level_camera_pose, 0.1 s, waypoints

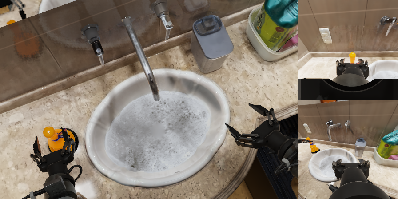R 249 998 252, -51 57 64, 78 -1 63, 89. L -284 1033 204, -34 48 81, 92 1 38, 75. Camera 1178, 0 96 29, 100 0 0
R562749313449557564578499563089 L429758301466548581592501538075

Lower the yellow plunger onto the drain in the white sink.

L430755302466548581592500538075
